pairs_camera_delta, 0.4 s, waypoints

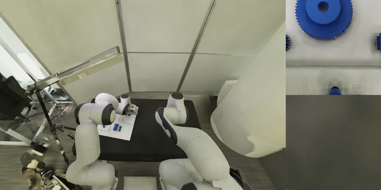R 198 186 910, 0 65 76, 100 -4 3, 78. L -152 200 1247, 1 67 74, 98 13 -13, 28. Camera 1116, 0 -66 -75

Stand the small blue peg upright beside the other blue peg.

R: grip=+1 | L: position x=+2 y=+5 z=+11 rotation rx=+1.4 ry=+0.0 rz=+0.5 grip=-1
